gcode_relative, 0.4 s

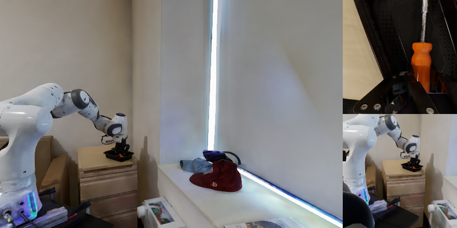R 789 207 17, 21 20 -96, 88 -47 10, 31. Camera -380 -812 525, 88 45 -12, 46 -89 2

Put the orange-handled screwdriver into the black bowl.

G91 G1 X0.0 Y0.0 Z0.5 A0.1 B-0.1 C-0.3 S55.2
